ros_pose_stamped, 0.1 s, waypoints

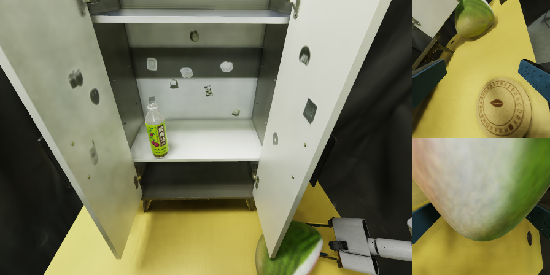R 432 -412 59, 46 64 -61, 75 10 66, 94. L 222 58 77, 47 -81 -35, -76 -17 -63, 94. Base. Camera 55 -1 812, 81 -2 -58, -2 -100 0
right_pose: {position: {x: 0.4322, y: -0.4115, z: 0.0591}, orientation: {x: 0.509, y: 0.740, z: 0.439, w: 0.008}}
right_gripper: {position: 0.0940}
left_pose: {position: {x: 0.2224, y: 0.0578, z: 0.0771}, orientation: {x: 0.517, y: -0.638, z: 0.564, w: 0.085}}
left_gripper: {position: 0.0940}
base: {forward: 0.0000, left: 0.0000, turn_left: 0.000}

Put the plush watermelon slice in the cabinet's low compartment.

right_pose: {position: {x: 0.4146, y: -0.3915, z: 0.0579}, orientation: {x: 0.510, y: 0.740, z: 0.439, w: 0.006}}
right_gripper: {position: 0.0937}
left_pose: {position: {x: 0.2225, y: 0.0580, z: 0.0771}, orientation: {x: 0.514, y: -0.637, z: 0.568, w: 0.082}}
